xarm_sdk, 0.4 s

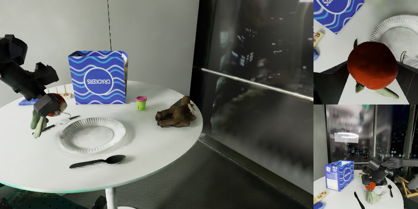R 322 166 122, 61 1 -80, -32 -91 -25, 68. Camera -81 -378 401, 84 35 -41, 40 -92 3
arm.set_servo_cartesian([322.0, 165.7, 122.1, -162.7, -33.5, -29.0])
arm.set_gripper_position(668)

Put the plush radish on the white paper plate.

arm.set_servo_cartesian([310.1, 147.7, 115.0, -163.6, -32.9, -30.0])
arm.set_gripper_position(266)
